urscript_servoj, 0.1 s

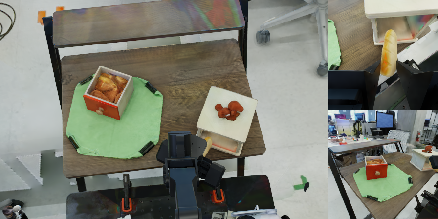R joints -2 81 31 -7 18 24, 309 -62 77, 52 -33 -79, -52 -85 1, 26. Camera -125 57 1204, 47 -3 -88, -6 -100 0
servoj([-0.0291, 1.4075, 0.5427, -0.1170, 0.3148, 0.4189])
rq_move(179)

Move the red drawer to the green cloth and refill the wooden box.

servoj([-0.0778, 1.4504, 0.5575, -0.0658, 0.2772, 0.3645])
rq_move(197)
